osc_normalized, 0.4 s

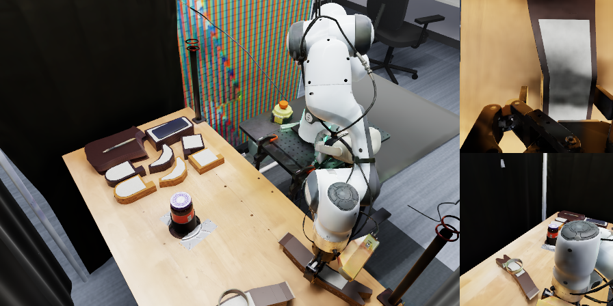R 404 471 14, -1 1 -100, 97 25 -1, 79. Camera 882 754 940, -38 -63 -68, -85 52 0

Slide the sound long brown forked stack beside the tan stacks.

[0.000, 0.000, 0.003, 0.000, 0.000, 0.000, -0.81]
